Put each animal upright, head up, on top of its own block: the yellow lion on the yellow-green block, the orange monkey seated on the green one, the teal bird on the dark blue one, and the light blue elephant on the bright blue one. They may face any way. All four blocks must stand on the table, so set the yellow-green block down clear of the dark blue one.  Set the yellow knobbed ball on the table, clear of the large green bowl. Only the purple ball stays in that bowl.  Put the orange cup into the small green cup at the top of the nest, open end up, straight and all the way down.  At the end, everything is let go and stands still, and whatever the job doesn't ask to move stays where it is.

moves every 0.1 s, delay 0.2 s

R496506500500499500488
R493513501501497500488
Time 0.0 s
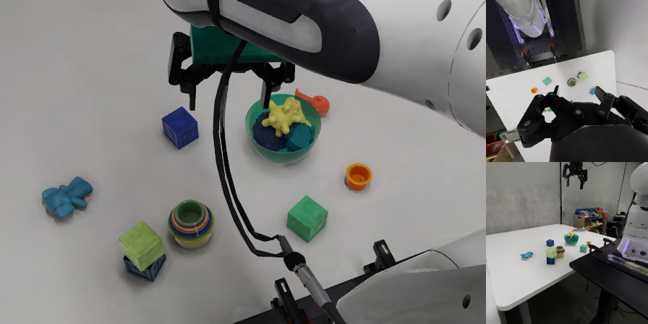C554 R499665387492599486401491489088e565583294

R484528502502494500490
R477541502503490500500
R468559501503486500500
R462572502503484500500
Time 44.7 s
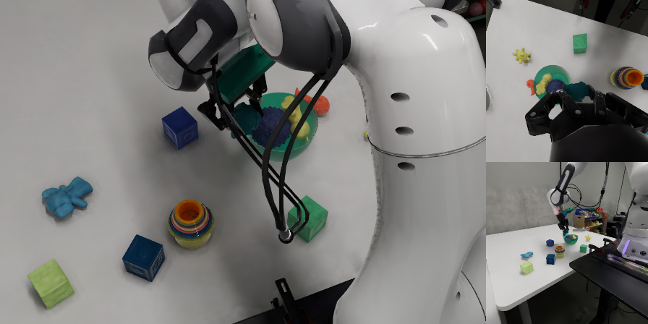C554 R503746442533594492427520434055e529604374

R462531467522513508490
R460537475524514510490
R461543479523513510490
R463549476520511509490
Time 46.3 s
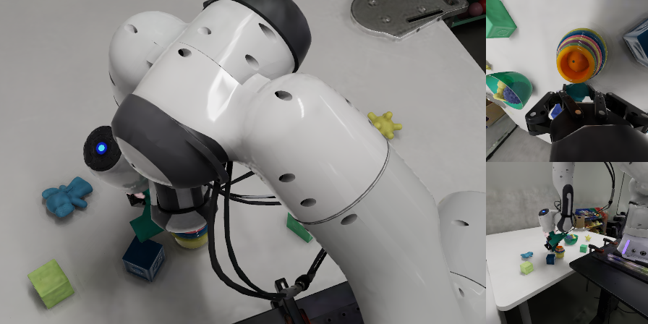C554 R473774425523591535411535469059e496619359

R503498497499501500517
R501497498499500500508
R500496499
R500496499
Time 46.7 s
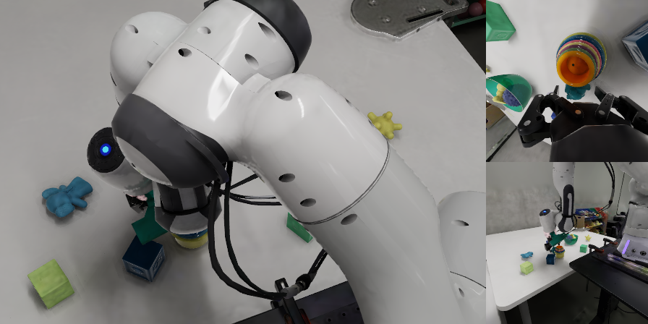C554 R474775424523591534411534470088e497619359

R500497499
R500498498
hold
hold
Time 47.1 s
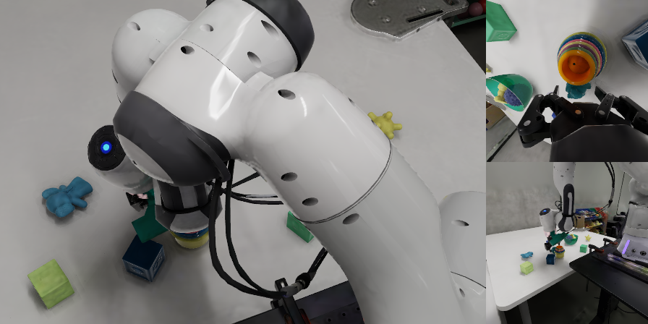C554 R474774425522591534411533470088e497618359

hold
hold
hold
hold
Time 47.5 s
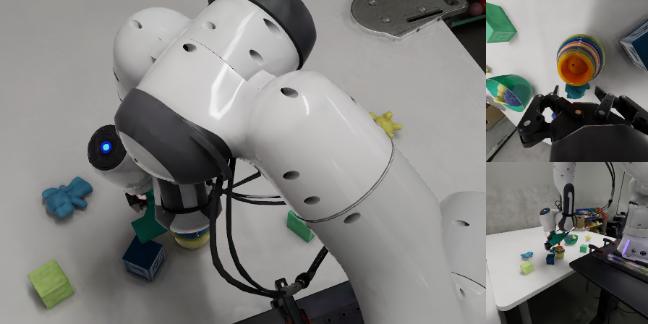C554 R474774424522592534410533470088e497618359

hold
hold
hold
R502498499
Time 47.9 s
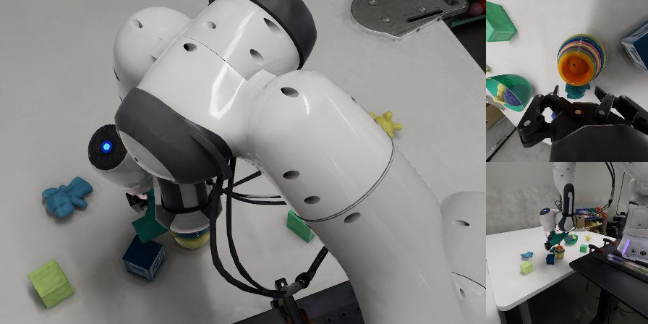C554 R474774424522592534411533469088e498618359

R505495496500501498500
R503484495496502499500
R501472494493503500500
R498456497486504501478
R499443501480505502478
R499448509472507504481
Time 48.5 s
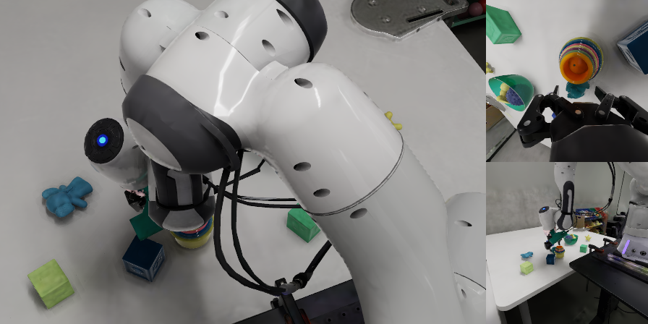C554 R474771423524593530411533469087e502614361

R498457516467508505490
R496487522464508505500
R491516524462508505500
R486545521465508505500
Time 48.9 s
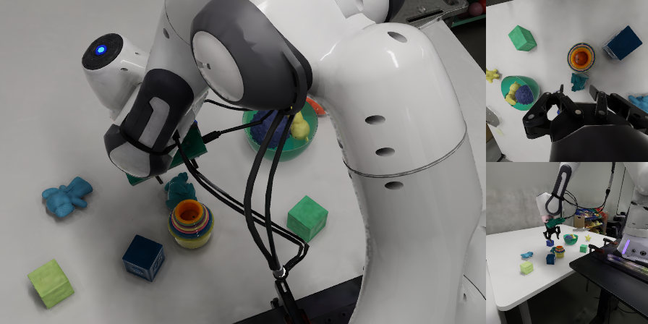C554 R475754425523597501408522468066e518607369

R481565518469507505500
R479568513476506504500
R480560509482505502500
R482543506489504501500
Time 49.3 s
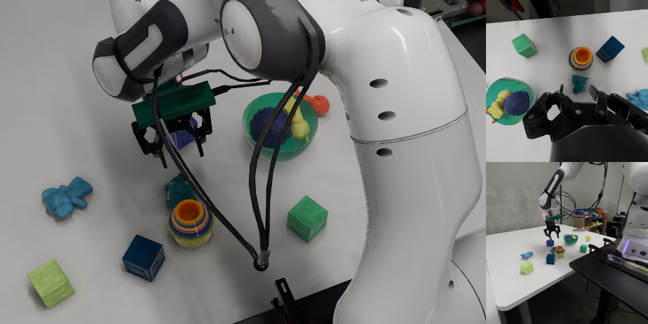C554 R476755430519594471406509468066e524615381

R484526505494503501500
R487515504497503500500
R491510503499503500500
R493509502
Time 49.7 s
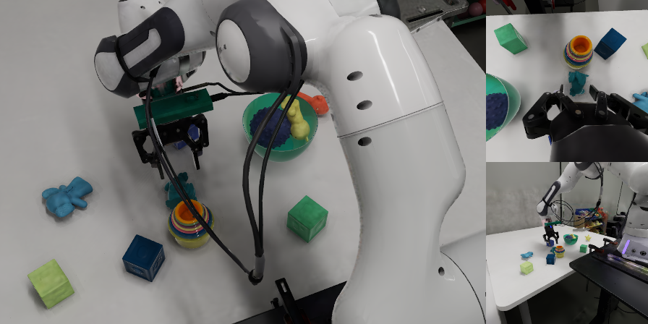C554 R473768432516589457405502470066e522632389

R495511501
R497512500
R498510500
R499507501
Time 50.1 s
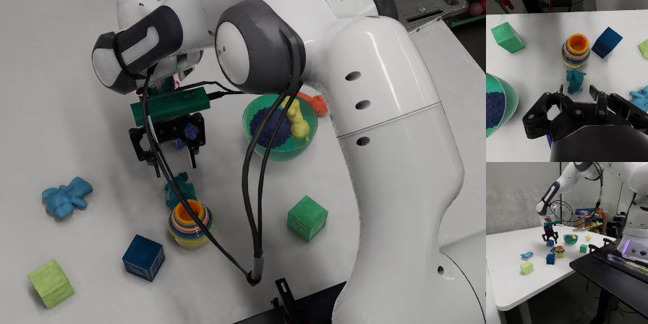C554 R472768433515589456404501471066e522634390

R500503502
R501499502
R501497501
R502497500
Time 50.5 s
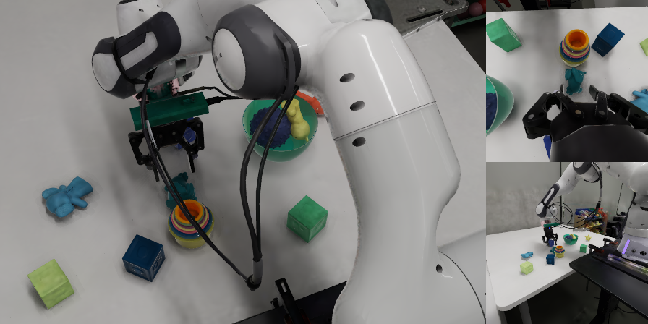C554 R471771432514588455404501471066e521636390

R502498499
R502498499
R502498499
R501498499
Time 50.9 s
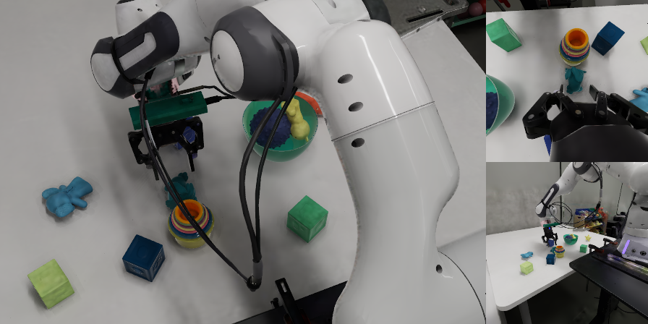C554 R471771433515588456404502472066e521636390

R501498498
R501498498
R501498499
R501498498
R501498498
R501499498
R501499498
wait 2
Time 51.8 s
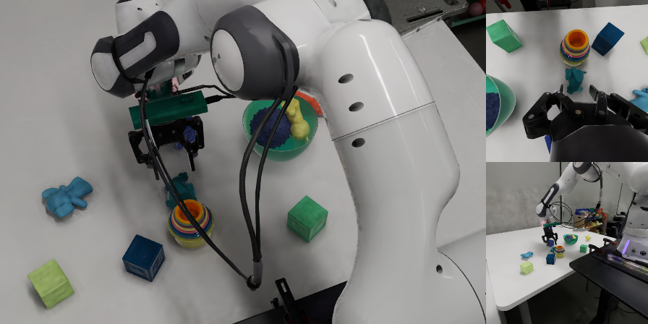C554 R471770433515588456404502472066e521636390

hold
hold
hold
R500504500499500500500
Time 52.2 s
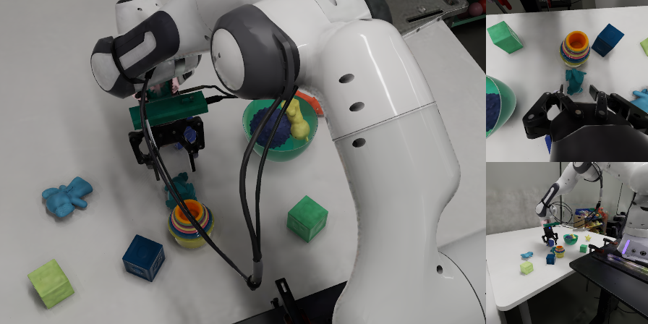C554 R471770432515588456404503472066e521636390

R501507499
R502515496
R502521493498500500500
R502527492
R501531492498500501500
R499528495
R498524497
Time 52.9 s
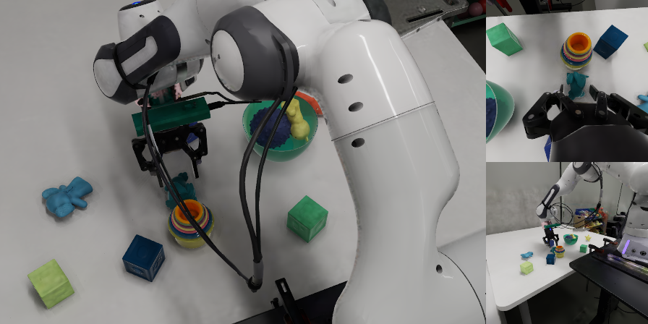C554 R473773430516587454404503472066e521637390

R496517501
R496512503
R495509504
R495508504
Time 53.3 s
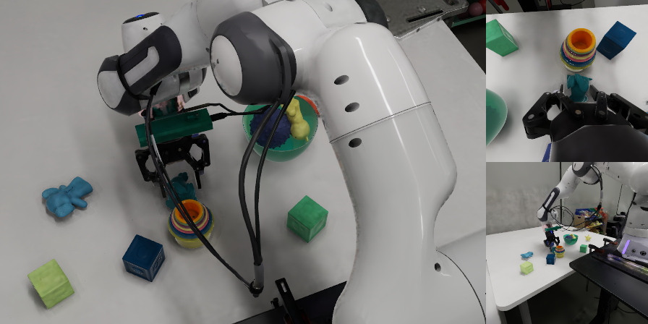C554 R474778427517586452404503472066e520639391

R495508504
R495508504
R496508503501499501460
R497507503500499501460
R497505503500499501460
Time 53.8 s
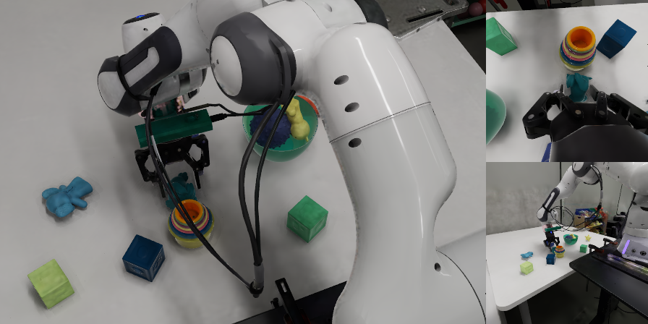C554 R474778428516587453404503472066e520639391

R498503503500499501460
R500501502500499500460
R500501502500499500464
R501501501500500500464
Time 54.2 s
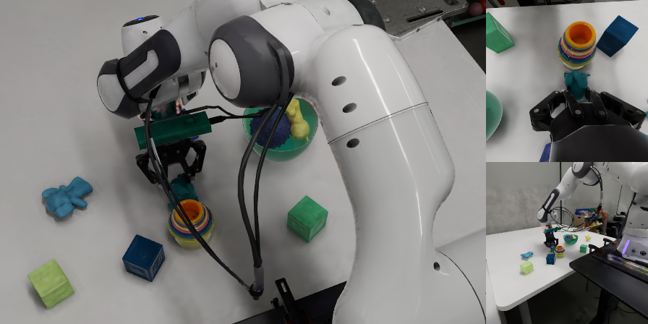C554 R473780428516587453404502472036e520641391

R501500500500500500464
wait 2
R502496499
R503493497499500499490
R503485497
R503477497
R502463497504502496490
R503451496509503494490
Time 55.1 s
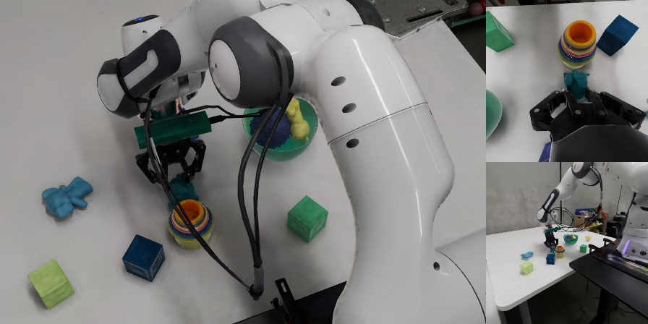C554 R473780428515587453404502472036e520641391

R503441490518507489490
R504435486526510485490
R505434477535514482490
R506435470542516480490
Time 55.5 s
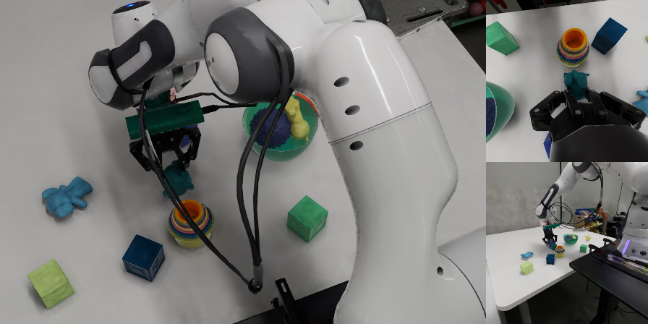C554 R470771431517591461403508476036e518632386

R505441460546517482490
R504448452548518484490
R503462447546517488490
R506476457535513494490
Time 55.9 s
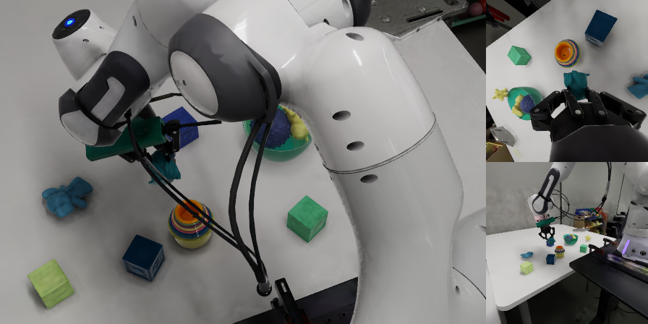C554 R467755427533594497406533499036e510614369

R505484458536513496490
R504493460540513497490
R501499456546514497490
R499508451548513497490
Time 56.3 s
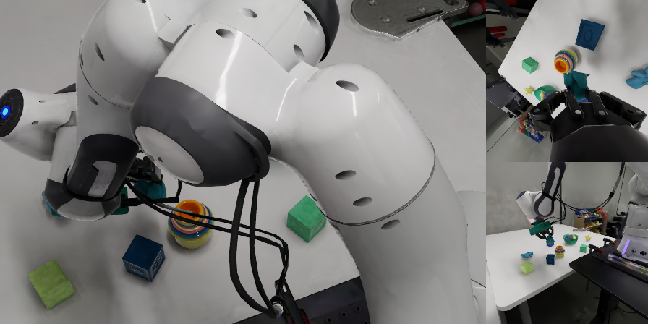C554 R463748415544585529411537526036e501607348

R496516452548511498490
R497522465542508498490
R497523479537506499490
R499520494526504500490
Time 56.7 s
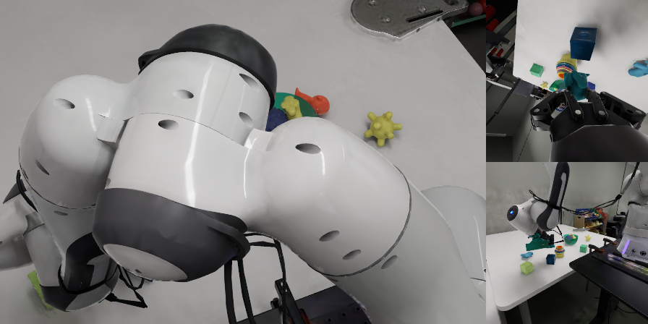C554 R461750398552563557417522551036e491612331

R500516503518502500490
R502508508510502500490
R503501508506501500490e496509498
R504497506504501500490e499502499
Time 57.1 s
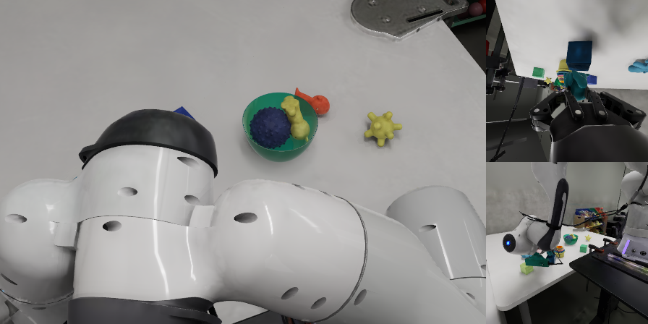C554 R459757393555547570419509558036e483624320

R505496502
R506498498
R508499497
R508500497
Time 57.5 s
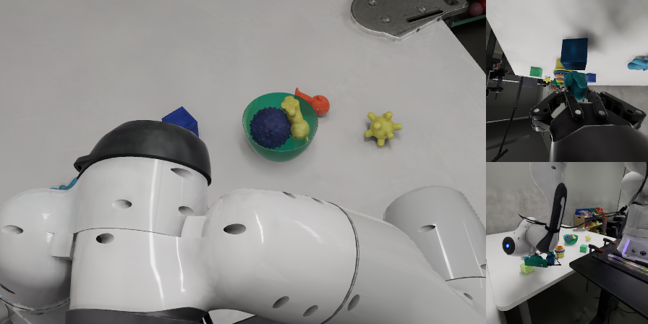C554 R458756395555544571419507558036e482627320

R507500497
R505500497
R503500498
hold
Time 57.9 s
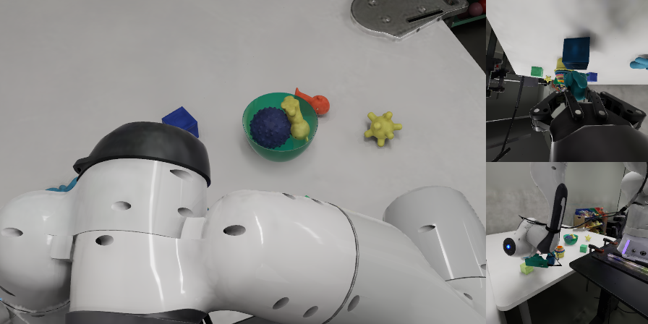C554 R460756395556543571420506559036e482627319

hold
hold
hold
hold
